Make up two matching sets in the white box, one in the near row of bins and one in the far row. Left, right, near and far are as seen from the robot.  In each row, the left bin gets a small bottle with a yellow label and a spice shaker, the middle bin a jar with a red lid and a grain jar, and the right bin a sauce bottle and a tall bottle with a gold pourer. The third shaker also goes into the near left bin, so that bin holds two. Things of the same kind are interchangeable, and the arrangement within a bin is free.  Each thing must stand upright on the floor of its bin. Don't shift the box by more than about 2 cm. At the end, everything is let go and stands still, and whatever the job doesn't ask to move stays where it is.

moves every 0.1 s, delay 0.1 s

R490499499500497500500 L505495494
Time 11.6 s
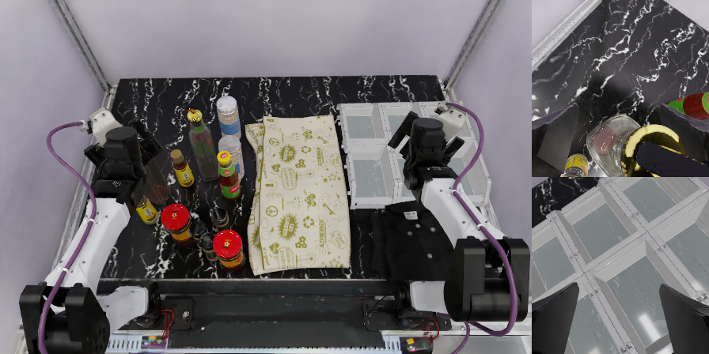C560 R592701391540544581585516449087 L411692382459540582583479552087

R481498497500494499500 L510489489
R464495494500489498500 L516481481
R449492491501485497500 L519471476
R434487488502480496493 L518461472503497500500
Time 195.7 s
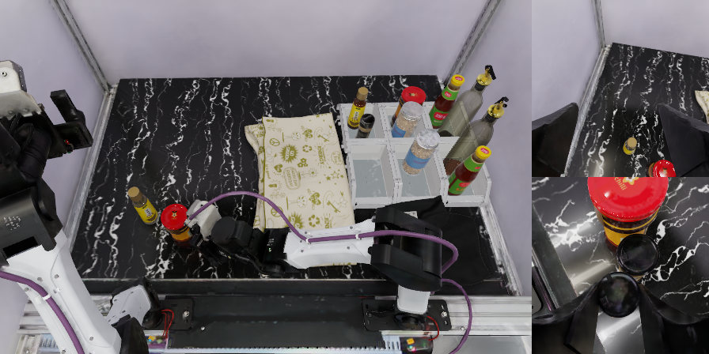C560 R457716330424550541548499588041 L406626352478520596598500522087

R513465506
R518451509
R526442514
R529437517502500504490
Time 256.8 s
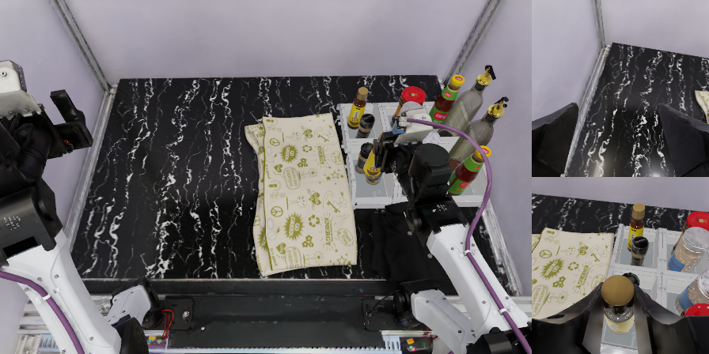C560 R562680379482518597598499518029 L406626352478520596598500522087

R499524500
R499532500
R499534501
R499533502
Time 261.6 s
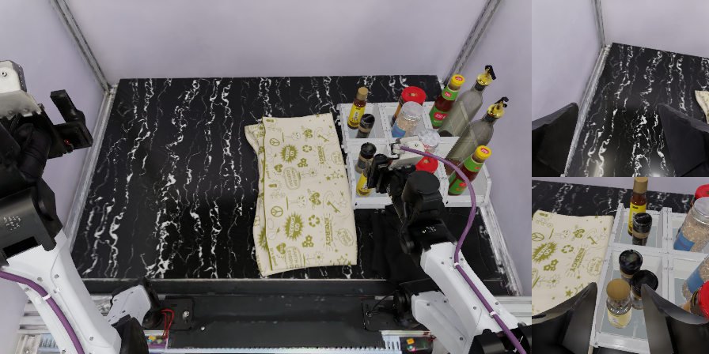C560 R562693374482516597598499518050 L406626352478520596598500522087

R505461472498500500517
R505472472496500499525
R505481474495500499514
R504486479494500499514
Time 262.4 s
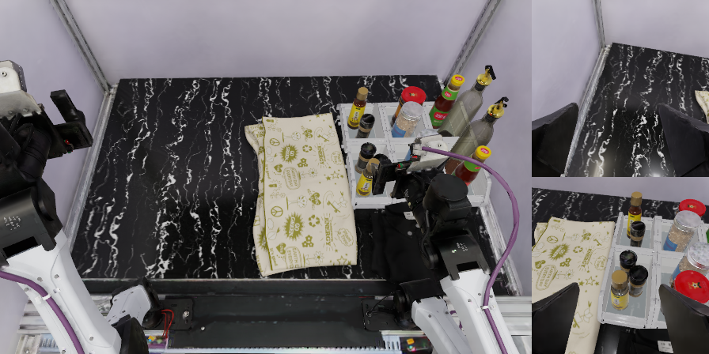C560 R564677362482516597598499518086 L406626352478520596598500522087

R501492498
R501491499
R501490499
R500490499
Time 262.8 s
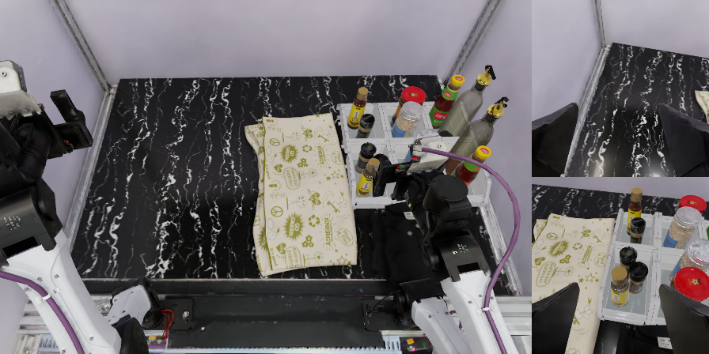C560 R565678361482518597598499518086 L406626352478520596598500522087

R499491500
R499495500
hold
hold
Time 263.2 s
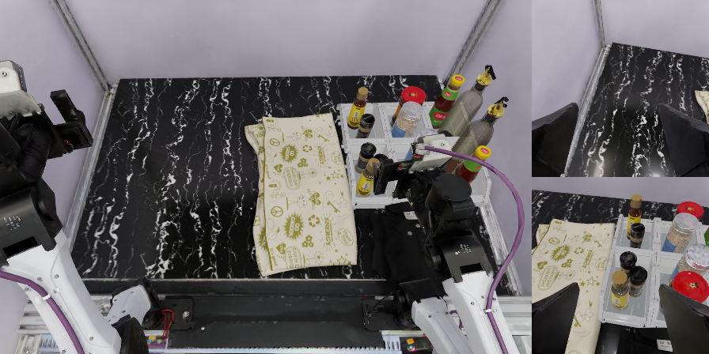C560 R565675361482516597598499518086 L406626352478520596598500522087

hold
hold
hold
hold
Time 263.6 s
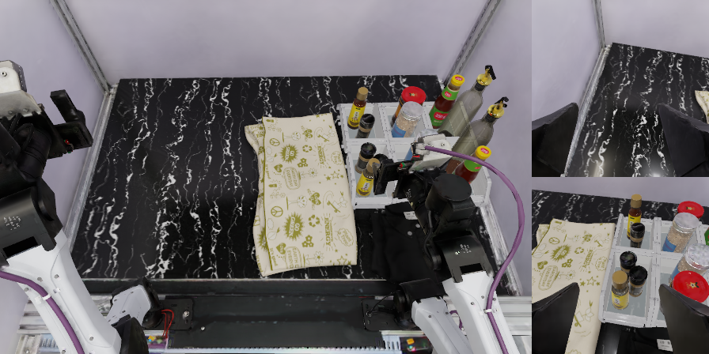C560 R565675361482516597598499518086 L406626352478520596598500522087

hold
hold
hold
hold
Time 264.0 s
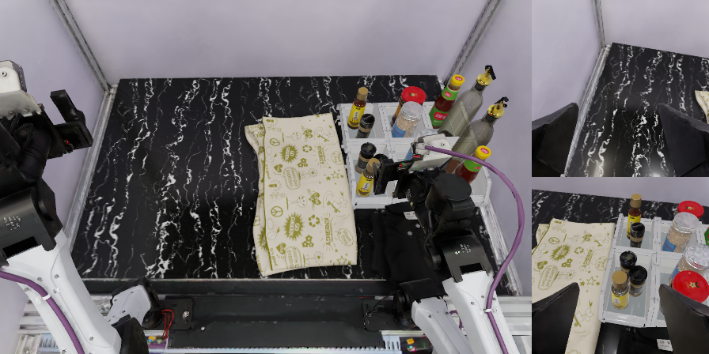C560 R565675361482516597598499518086 L406626352478520596598500522087

hold
hold
hold
hold
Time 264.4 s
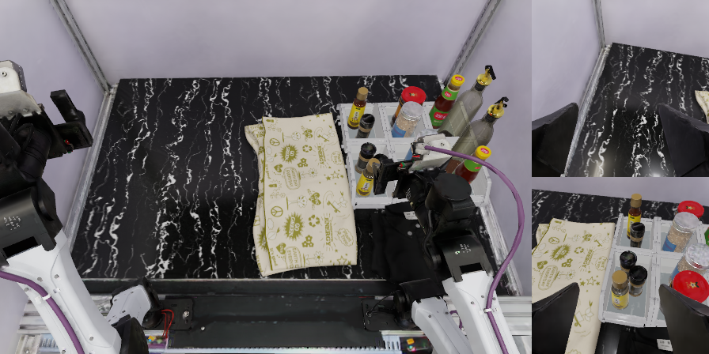C560 R565675361482516597598499518086 L406626352478520596598500522087

done
